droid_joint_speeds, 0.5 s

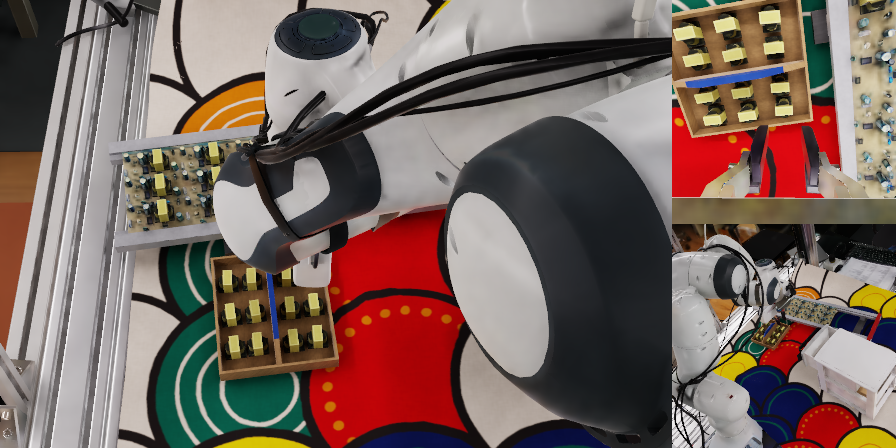R joints 11 19 11 -132 -7 151 -16, 486 202 81, 0 1 -100, 100 -3 0, 27. Camera -7 207 892, 54 -3 -84, -2 -100 2

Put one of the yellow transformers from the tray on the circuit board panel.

[0.01, 0.05, 0.00, 0.01, -0.04, 0.05, -0.01, 0.65]
